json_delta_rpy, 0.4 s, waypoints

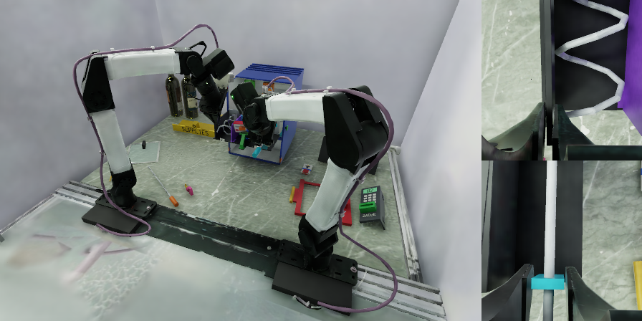R 278 -80 183, 81 -1 -58, -2 -100 -1, 18. L 301 104 218, 58 -3 -81, -5 -100 0, 4. Camera -447 -266 627, 77 29 -58, 35 -94 0

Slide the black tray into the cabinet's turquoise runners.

{"right": {"position": {"x": 10.6, "y": 0.9, "z": -0.2}, "rotation": {"roll": 0.6, "pitch": 0.0, "yaw": 0.0}, "grip": 0.00}, "left": {"position": {"x": 10.4, "y": -1.2, "z": -0.6}, "rotation": {"roll": -0.2, "pitch": 0.4, "yaw": 0.1}, "grip": 0.00}}
